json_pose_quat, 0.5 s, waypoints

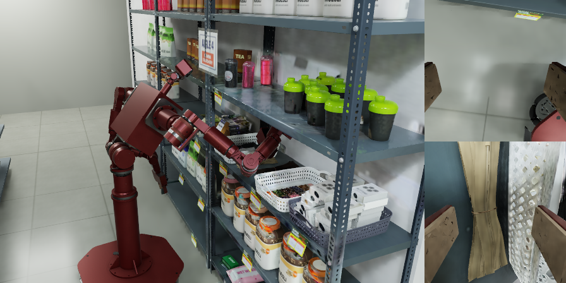R 636 -365 72, 5 59 -80, 14 79 59, 53. L 383 404 -417, 23 0 -97, 1 -100 0, 74. Base. Head -30 56. Camera -480 -1849 814, 46 82 -34, 87 -49 0
{"right": {"position": [0.636, -0.365, 0.072], "rotation": [0.001, 0.076, 0.946, 0.314], "gripper": 0.053}, "left": {"position": [0.383, 0.404, -0.417], "rotation": [0.000, -0.993, -0.006, -0.114], "gripper": 0.074}, "base": [0.000, 0.000, 0.000], "head": [-0.524, 0.977]}

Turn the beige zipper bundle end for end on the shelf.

{"right": {"position": [0.638, -0.341, 0.023], "rotation": [-0.001, 0.067, 0.989, 0.131], "gripper": 0.050}, "head": [-0.525, 0.980]}
